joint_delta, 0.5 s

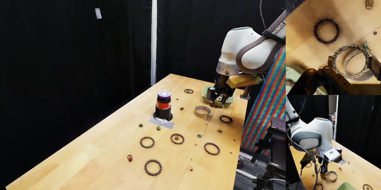R joints -3 8 -1 -147 0 156 28, 453 -44 82, 2 -2 -100, 57 82 -1, 65. Camera 357 658 484, 55 -67 -50, -78 -63 -1

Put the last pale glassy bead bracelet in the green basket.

R437510473546537451368460
